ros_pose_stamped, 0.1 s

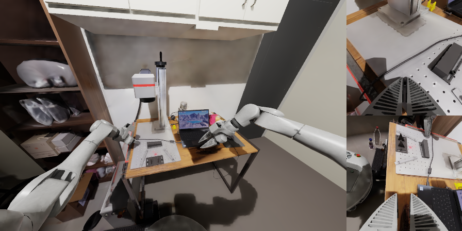R 523 -162 161, 19 55 -82, 93 17 33, 27. L 659 327 42, 49 -29 -82, -54 -84 -2, 7. Base. Camera 44 24 656, 87 1 -50, 1 -100 0
right_pose: {position: {x: 0.5230, y: -0.1625, z: 0.1608}, orientation: {x: -0.577, y: -0.758, z: -0.288, w: 0.096}}
right_gripper: {position: 0.0272}
left_pose: {position: {x: 0.6589, y: 0.3266, z: 0.0415}, orientation: {x: 0.915, y: -0.272, z: 0.290, w: 0.074}}
left_gripper: {position: 0.0066}
base: {forward: 0.0000, left: 0.0000, turn_left: 0.000}

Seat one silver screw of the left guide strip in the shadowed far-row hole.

right_pose: {position: {x: 0.5232, y: -0.1626, z: 0.1607}, orientation: {x: -0.577, y: -0.758, z: -0.288, w: 0.096}}
right_gripper: {position: 0.0275}
left_pose: {position: {x: 0.6612, y: 0.3255, z: 0.0408}, orientation: {x: 0.918, y: -0.271, z: 0.280, w: 0.070}}
left_gripper: {position: 0.0021}
